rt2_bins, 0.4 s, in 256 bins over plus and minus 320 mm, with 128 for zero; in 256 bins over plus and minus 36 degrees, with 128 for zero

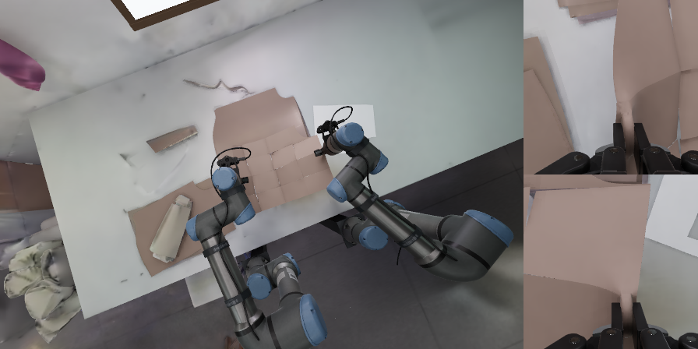R 474 -219 277, 0 0 -100, -3 -100 0, 9. L 492 217 277, 0 0 -100, -21 -98 0, 9. Camera 409 122 1238, 8 -3 -100, -37 -93 0

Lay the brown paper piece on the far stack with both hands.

0 158 129 147 128 128 128 255 158 128 146 128 128 127 255
